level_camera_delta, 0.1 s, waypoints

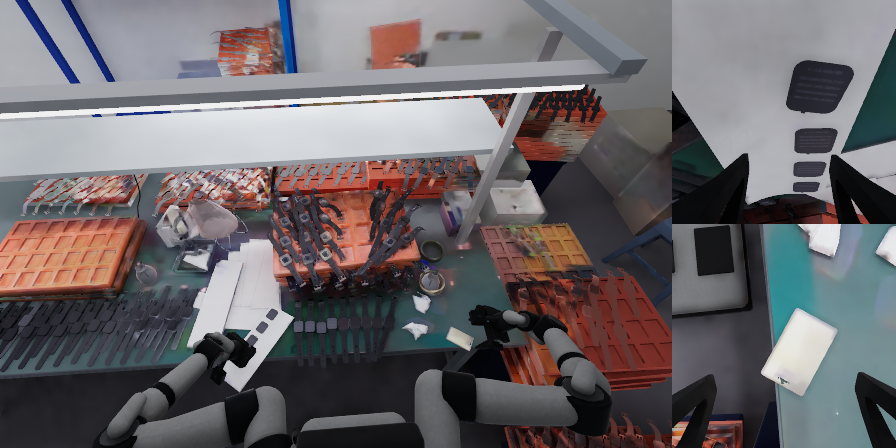R 446 1078 403, -49 87 1, 2 0 100, 89. L -311 1133 373, 21 92 34, -83 -2 56, 52. Camera 1179, -1 78 63, 100 1 0

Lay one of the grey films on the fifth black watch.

R500499500500498500500 L485503496500506502504
